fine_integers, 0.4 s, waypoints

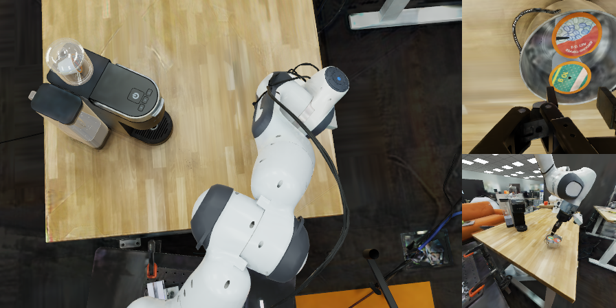R 584 -194 100, -9 32 -94, -98 -17 4, 45. Camera 192 -96 1471, 21 2 -98, 10 -100 0
58380,-19403,10029,-22356,18865,4166,4461

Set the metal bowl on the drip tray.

63653,-19208,9092,-19843,16567,7474,3025
